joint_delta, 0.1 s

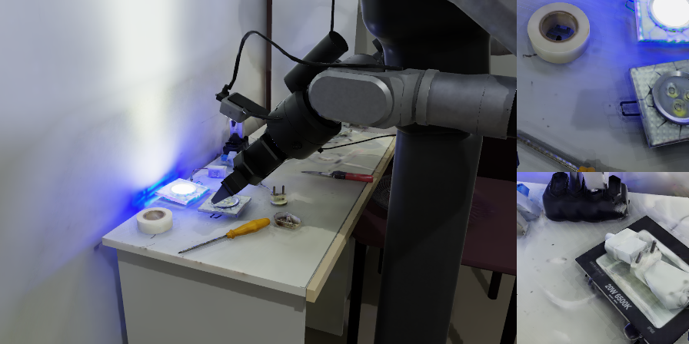R joints 48 -22 14 -142 -7 30 -88, 241 -214 99, 80 14 -59, 16 -99 -1, 103. L joints 43 17 -9 -145 14 45 88, 250 214 100, 73 -14 -67, -11 -99 9, 101. Camera -98 907 444, 37 -85 -38, -92 -40 0

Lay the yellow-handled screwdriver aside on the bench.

L418499518476498671413491
